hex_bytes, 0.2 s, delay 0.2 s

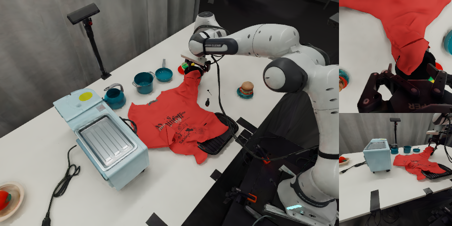R 172 789 879, 0 100 0, -83 0 55, 88. Camera 893, 2 81 59, 100 -2 0

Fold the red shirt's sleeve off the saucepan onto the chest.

7F67FF802800800800001
